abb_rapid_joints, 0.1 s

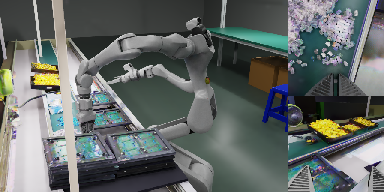R joints -78 0 1 -124 0 -46 -1, 512 -250 108, 94 -4 -33, -4 -100 2, 118. L joints -52 64 152 -90 -69 54 -30, 296 478 12, -1 1 -100, -57 -82 0, 7. Base. Camera -529 1760 806, 34 -88 -34, -93 -36 0
T_ROB_R: MoveAbsJ [-77.9,-0.2,0.9,-124.5,-0.4,-45.8,-1.2], vmax, fine, tool0;
T_ROB_R: g_MoveTo 117.6;
T_ROB_L: MoveAbsJ [-52.4,64.2,151.9,-90.1,-69.3,54.0,-30.3], vmax, fine, tool0;
T_ROB_L: g_MoveTo 7.1;
Set_base [0.0,0.0,0.0];

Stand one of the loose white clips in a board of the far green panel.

T_ROB_L: MoveAbsJ [-53.9,64.3,152.3,-90.6,-69.0,54.7,-31.1], vmax, fine, tool0;
T_ROB_L: g_MoveTo 0.0;
